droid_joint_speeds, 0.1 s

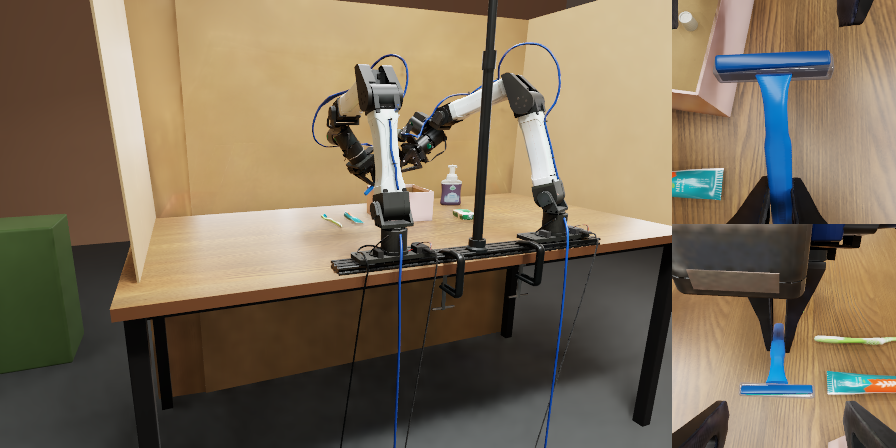R joints 27 108 87 -39 -49 -53, 350 62 193, -4 83 -56, 100 5 1, 61. L joints -2 105 86 -69 35 87, 342 140 149, -1 -57 -82, -100 0 2, 11. Camera -877 726 337, 91 -34 -23, -35 -94 0

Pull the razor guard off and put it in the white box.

[0.10, 0.06, -0.05, 0.19, 0.05, 0.13, 0.36, 0.00, 0.00, 0.00, 0.00, 0.00, 0.00, 1.00]
